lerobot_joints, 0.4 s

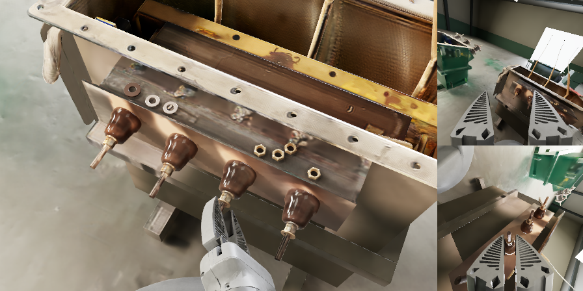R joints -64 -40 -69 -115 -101 -37 46, 485 -19 768, 84 20 -50, 26 66 71, 29. L joints 141 -18 -9 -168 -17 32 -11, 353 263 976, 93 0 -37, 13 -94 32, 119. Camera 246 -39 1433, 47 5 -88, 10 -100 0
{"right_j1.pos": -64.3, "right_j2.pos": -39.9, "right_j3.pos": -69.3, "right_j4.pos": -115.5, "right_j5.pos": -101.3, "right_j6.pos": -37.3, "right_j7.pos": 45.9, "right_grip.pos": 24, "left_j1.pos": 141.1, "left_j2.pos": -18.0, "left_j3.pos": -8.8, "left_j4.pos": -167.8, "left_j5.pos": -16.6, "left_j6.pos": 32.0, "left_j7.pos": -11.1, "left_grip.pos": 99}

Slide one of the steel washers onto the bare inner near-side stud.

{"right_j1.pos": -67.9, "right_j2.pos": -43.5, "right_j3.pos": -67.9, "right_j4.pos": -122.0, "right_j5.pos": -99.3, "right_j6.pos": -41.4, "right_j7.pos": 43.9, "right_grip.pos": 25, "left_j1.pos": 141.1, "left_j2.pos": -18.0, "left_j3.pos": -8.8, "left_j4.pos": -167.8, "left_j5.pos": -16.6, "left_j6.pos": 32.0, "left_j7.pos": -11.1, "left_grip.pos": 99}
